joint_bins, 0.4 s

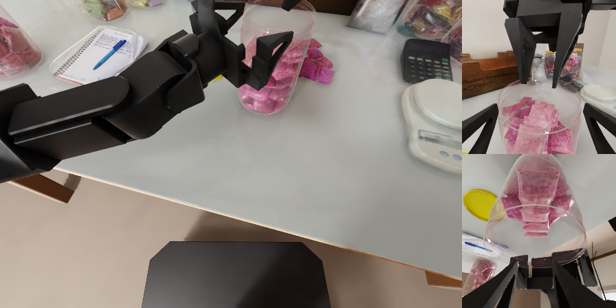R joints -105 25 101 -71 77 -68 -62, 565 -51 211, -17 42 -89, -93 -38 0, 39. L joints 53 -34 -72 122 55 30 -8, 538 -21 183, 64 -76 10, -77 -64 0, 99. Torso joints 180. Base. Camera 216 24 357, 49 0 -87, 0 -100 1

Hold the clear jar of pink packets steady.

128 128 128 128 128 128 128 101 129 131 128 125 127 130 128 237 128 128 128 128
